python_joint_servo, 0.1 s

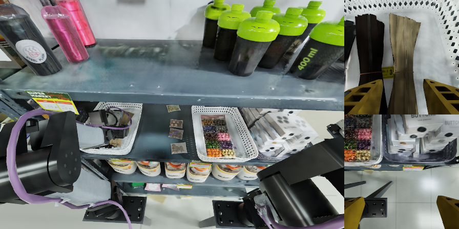R joints -79 68 73 -89 -27 -79, 110 -395 222, 46 0 -89, 2 -100 1, 93. L joints 19 86 27 14 13 16, 337 311 32, 72 2 -69, -1 -100 -4, 51. Camera -57 27 584, 67 2 -74, 4 -100 0
right.servo_j([-1.374, 1.190, 1.269, -1.549, -0.472, -1.373])
right.gripper.move(0.093)
left.servo_j([0.339, 1.506, 0.470, 0.247, 0.227, 0.272])
left.gripper.move(0.051)

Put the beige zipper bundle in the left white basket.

left.servo_j([0.352, 1.495, 0.470, 0.223, 0.277, 0.291])
